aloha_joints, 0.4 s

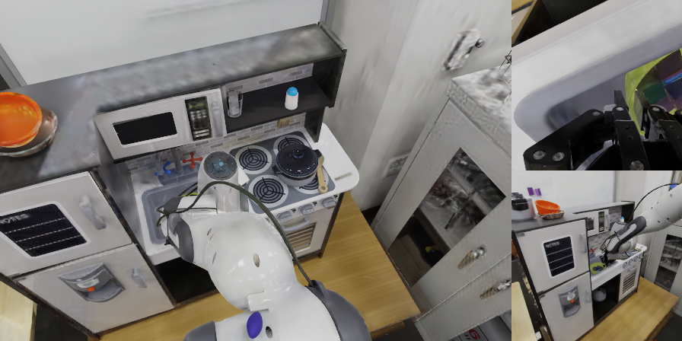R joints -11 48 5 -88 5 153 13, 775 -83 -24, 31 7 -95, 40 89 20, 14. Camera 224 -4 867, 57 -23 -79, -38 -92 -1
[-0.197, 0.846, 0.087, -1.542, 0.094, 2.673, 0.222, 0.16]

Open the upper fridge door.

[-0.203, 0.786, 0.090, -1.590, 0.096, 2.662, 0.220, 0.23]
